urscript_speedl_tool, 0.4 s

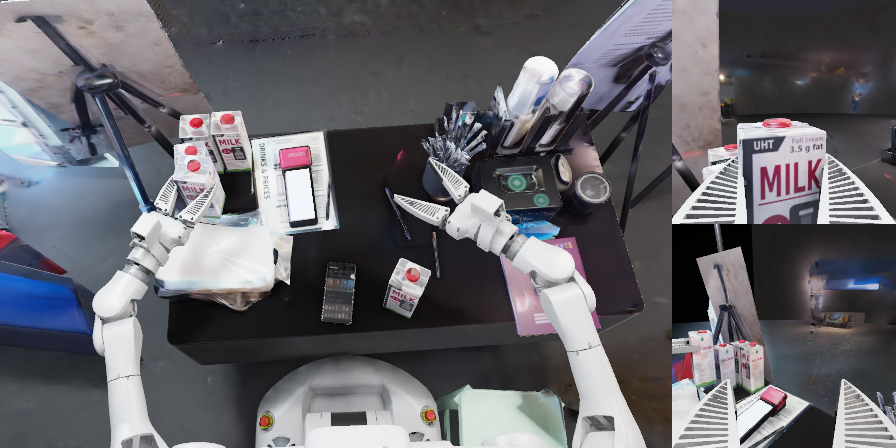R 165 1034 564, -73 13 67, 67 0 74, 108. L -337 1097 604, 42 2 91, 91 2 -42, 81. Camera 1324, -1 91 41, 100 1 0

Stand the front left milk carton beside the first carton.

speedl(in_tool([0.000, 0.000, 0.000, 0.00, 0.00, 0.00]), a=5) # right
rq_move(19) # right
speedl(in_tool([-0.001, 0.005, -0.002, -0.01, 0.00, 0.00]), a=5) # left
rq_move(167) # left
